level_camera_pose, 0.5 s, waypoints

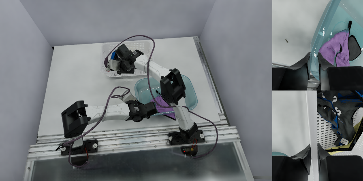R -69 880 598, -35 90 27, -7 -32 95, 12. L 12 906 352, -2 78 62, 73 -41 55, 15. Camera 993, -2 89 47, 100 2 0
R483720400465590527493468595012 L503727338498578562573459555015

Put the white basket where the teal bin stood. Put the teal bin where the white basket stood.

R482716401463588530491464593000 L503724338499579562572457555000
